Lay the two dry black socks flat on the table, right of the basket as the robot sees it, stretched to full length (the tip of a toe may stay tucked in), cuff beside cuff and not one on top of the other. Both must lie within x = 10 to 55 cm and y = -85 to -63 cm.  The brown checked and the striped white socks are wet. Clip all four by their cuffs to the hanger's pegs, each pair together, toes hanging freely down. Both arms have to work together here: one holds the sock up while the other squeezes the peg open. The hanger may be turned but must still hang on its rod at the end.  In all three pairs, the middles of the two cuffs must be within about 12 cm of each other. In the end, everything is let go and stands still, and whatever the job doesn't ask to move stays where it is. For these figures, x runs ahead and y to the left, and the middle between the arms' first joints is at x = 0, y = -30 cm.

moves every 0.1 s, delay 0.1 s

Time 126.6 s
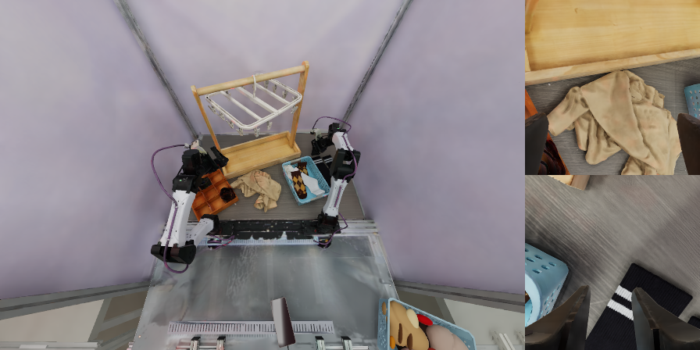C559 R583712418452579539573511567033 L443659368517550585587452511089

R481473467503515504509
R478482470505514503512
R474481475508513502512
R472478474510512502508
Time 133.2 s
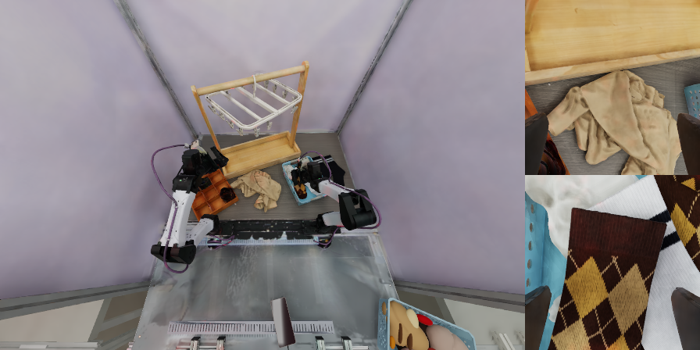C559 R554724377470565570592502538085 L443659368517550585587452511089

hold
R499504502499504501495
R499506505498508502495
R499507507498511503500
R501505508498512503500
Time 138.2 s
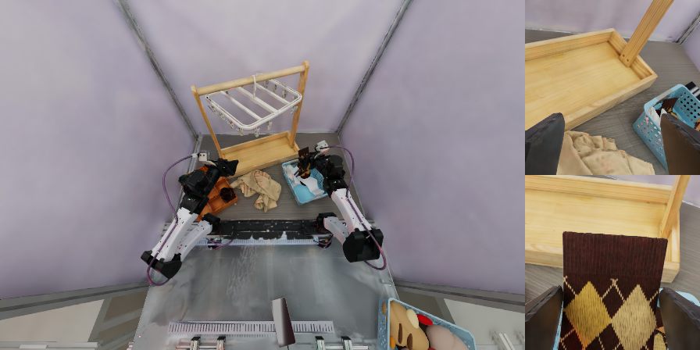C559 R553669383453505588588498547068 L463647360540494591582458461064

R469448497531488514500 L520462495532505498491
R466448497531489514500 L520461494532506497494
R462452500530490514500 L520464494531506497491
R460455502528492514500 L521468494529506498495
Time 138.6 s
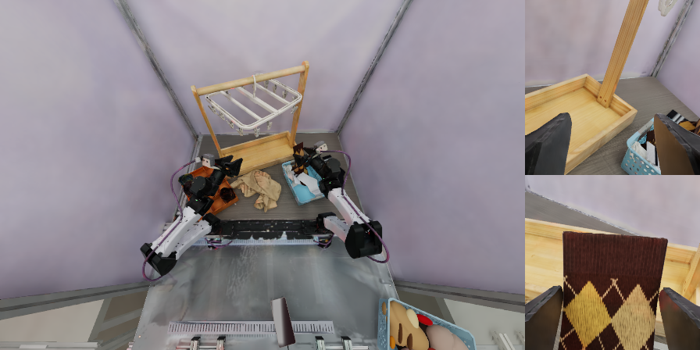C559 R541661384442483580581498559068 L469639358545469584578469446055

R470460501524495512500 L518474493524506499500
R474463504522499512500 L516475490523506499494
R475461506522501512500 L515476489522506499494
R468462509521500512500 L517478488522507499500
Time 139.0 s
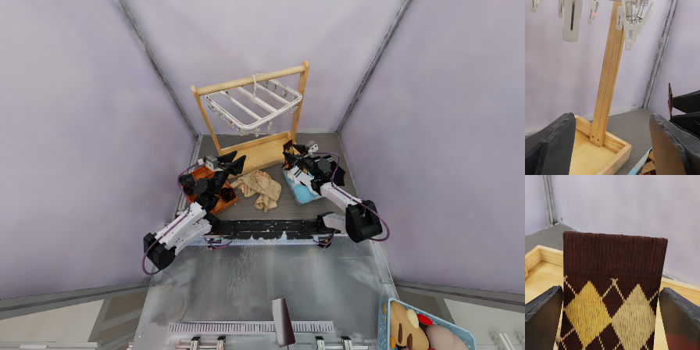C559 R529660386437473572576497565068 L473635358548455575576479438049

R468461512520500512500 L520481488521507500495
R473460511519501512500 L519484488520507500495
R481459509518503512500 L516485488519507500500
R487460506517503511500 L512486488517506500500
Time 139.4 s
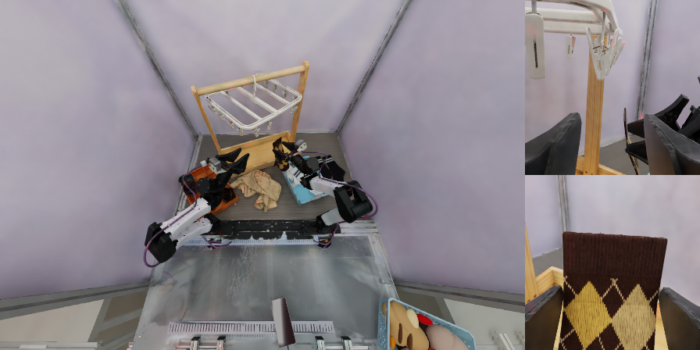C559 R515659392435464566572496569068 L479630356552441562571491431043

R493462505515504509500 L508490489512504500500
R496466505513504508500 L504495491508502500500
R498469505512505507500 L501497492505501500500
R499473504511505506500 L503501495503501501500
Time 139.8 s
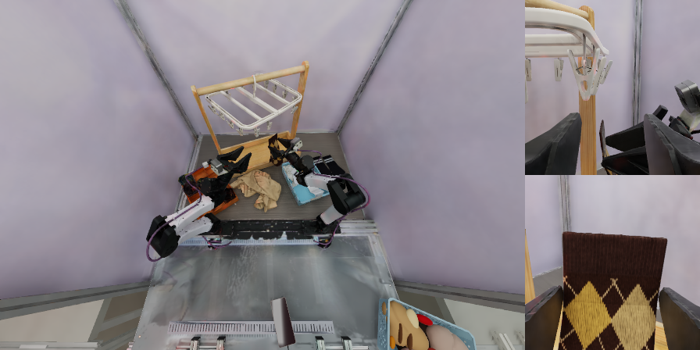C559 R511656395436458564572496569068 L480627355553435555570497428043

R500475504510504505500 L504505497
R500475503509504505500 L504506498500502503500
R500475503509504505500 L504507499499501503500
R500476502509504505500 L503506500
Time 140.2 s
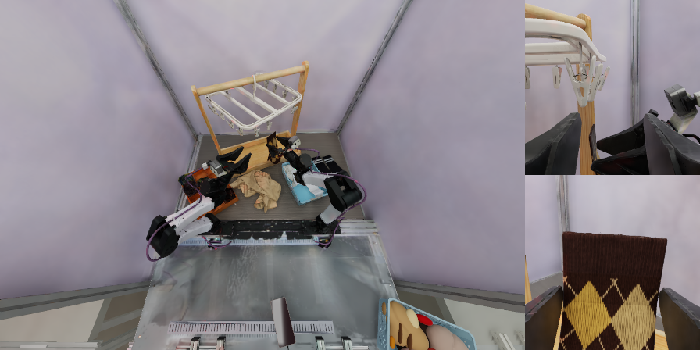C559 R509655397436457564572496569068 L480627354554434553569498428043

R502478500509504504500 L502505501
R504479499509504504500 L501504502
R505477497509504504500 L501503502
R505477497509504504500 L500502502
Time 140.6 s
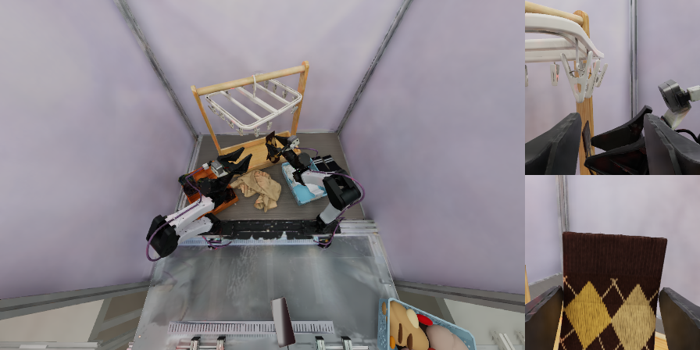C559 R508655398436457564572496569068 L481628353555435553569499428043

R505477497509504504500
R505477497509504504500
R505478497508504504500
R504483497506503504500
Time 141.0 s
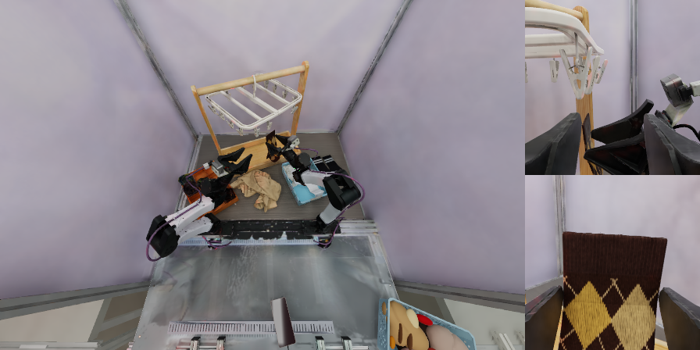C559 R508652398438454564574494567068 L481629354555436554569499428043

R503489498504502503500 L499498500
R502494498 L499498500
R501497499 L499498500
hold
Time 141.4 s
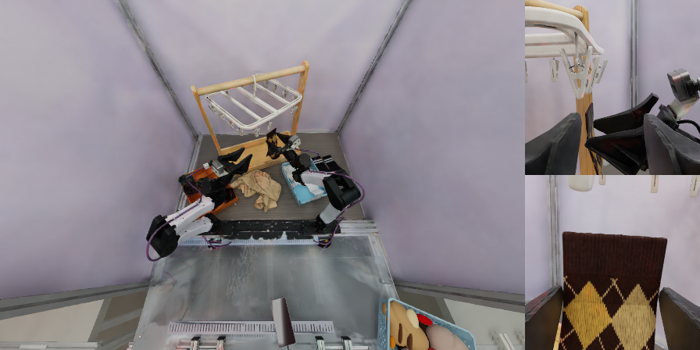C559 R509649398441449563576493565068 L481629354555436554569499428043

hold
hold
hold
hold
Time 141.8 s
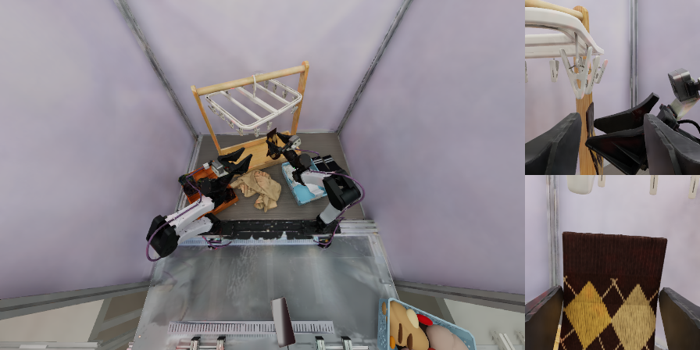C559 R509649398441449563576493565068 L481629354555436554569499428043

hold
L504498514503498499500
L507496528505495498500
R500500500500499499500 L510493540508493497500
R500500500501499499500 L513491546509491497500
L511483540512491495500
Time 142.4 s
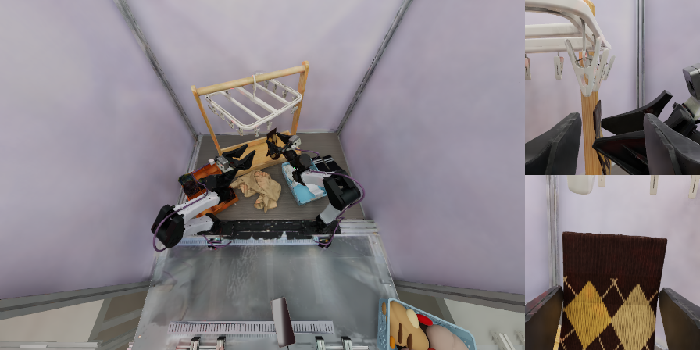C559 R509649398441449563576493565068 L487634366555439557572499430043

L505473524514493494500
R501499500502500499500 L508471521513494493500
R501499501 L514477522510495494500
R502498501503501499500 L522482528507496495500
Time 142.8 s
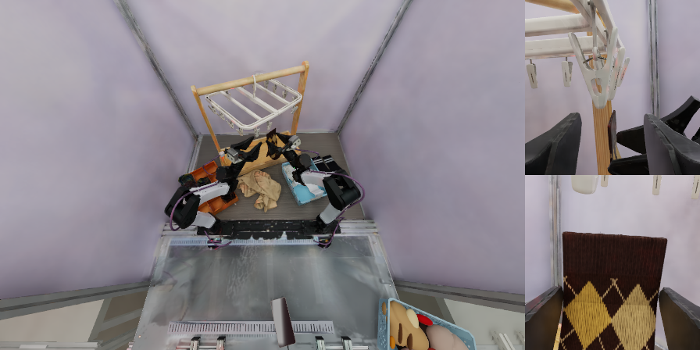C559 R509649397440449562575492566068 L493630375551433553574503433043

R503498501504501500500 L526488531505496497500
R502499501503501500500 L519491519503497497500
R502499501 L517490516503498497500
R501500502 L515490514503498497500
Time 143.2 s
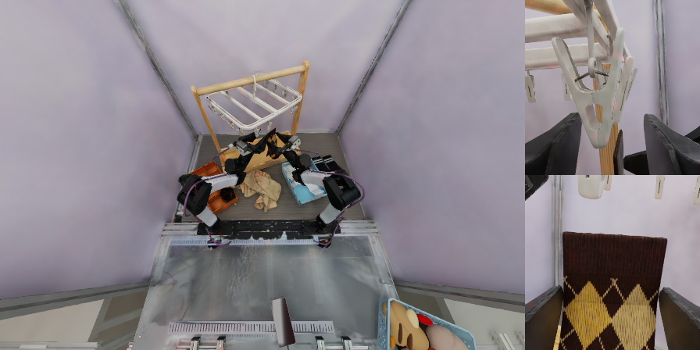C559 R508648397440448560574491566068 L500629383550432553575504434043

R501501502 L517489517503498497500
R501499502 L513489514503498497500
R501497502 L508486508503498497500
R501496501 L503485504503498496500
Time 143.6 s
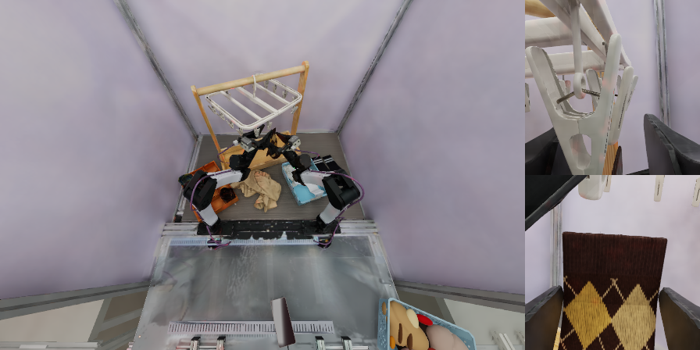C559 R508648397440447560575490566068 L504627387549430552575504434043

R501495501 L501485503503498497500
R501496500 L501488503502498497500
R501496500 L502490504
R501495500 L502491505
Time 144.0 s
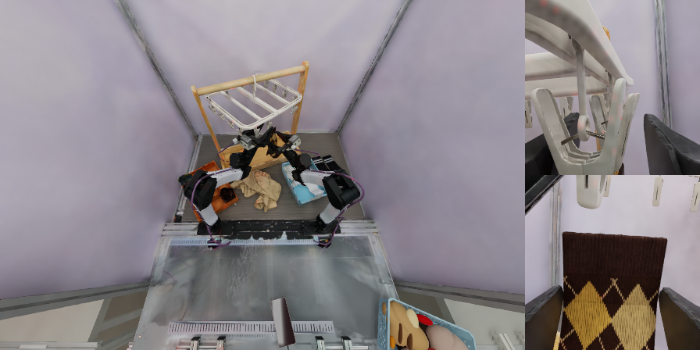C559 R509646397440446560575490566068 L504622387547426549576504435043

R501493500 L503495505
R501491500 L503498505
R501493499 L503500505
R501494498 L502500505
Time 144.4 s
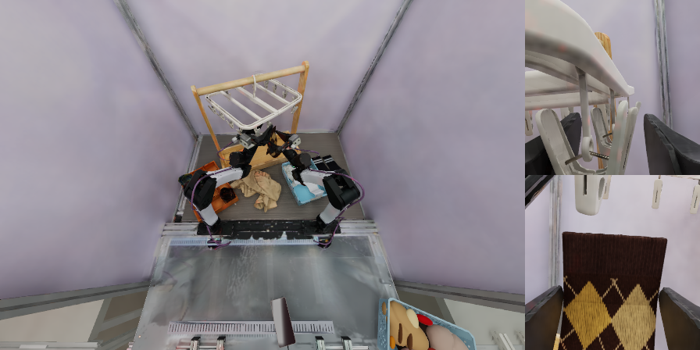C559 R508645398440446560575490566068 L504621388546426549576504435043

R502495498 L502500504
R501496498 L502500504
R502496498 L502500504
R502496498 L502501503
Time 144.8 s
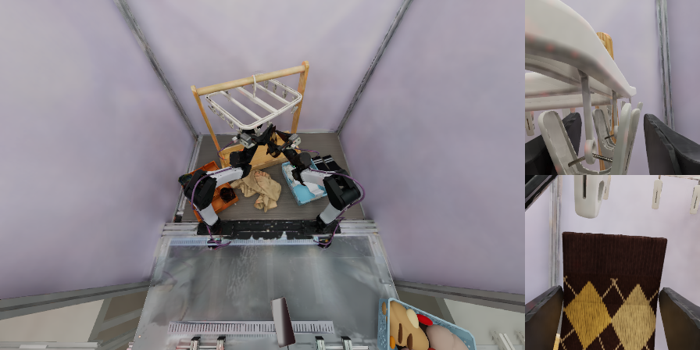C559 R508645398440447560575490566068 L504620388545426549576504436043

R502495498 L502501501
R501498499
hold
R499503502
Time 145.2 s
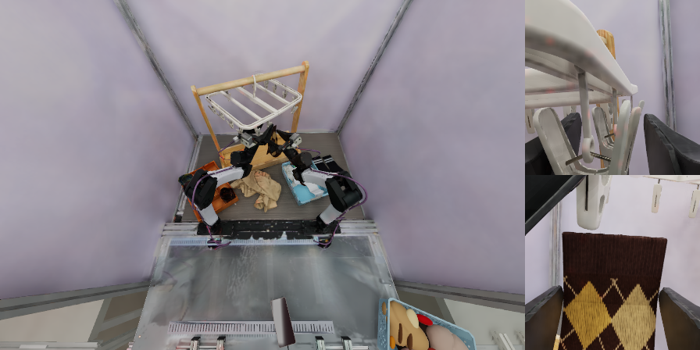C559 R509643397440447560575490566068 L505621389545426550577503436043

R500502502
R500501501
hold
hold
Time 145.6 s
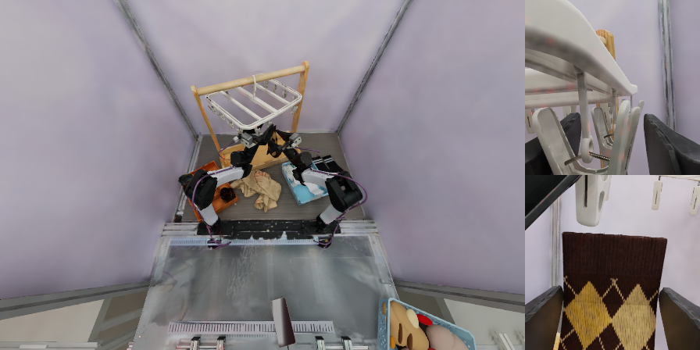C559 R509644397440448560575490566068 L505621389545426550577503436043

L501500500499507498500
L502500501497514496500
L502500501497514496494
L502500500498512497494
L499499500499508498500
L498498499500506499500
